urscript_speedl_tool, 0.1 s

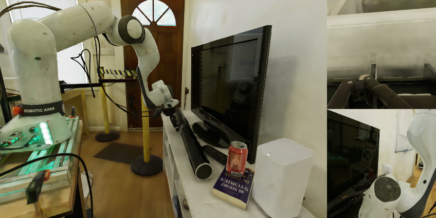R 95 418 1011, 40 91 1, -3 0 100, 72. Camera 433, 0 27 96, 100 0 0

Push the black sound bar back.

speedl(in_tool([-0.021, 0.003, 0.031, 0.01, -0.01, 0.02]), a=5)
rq_move(44)
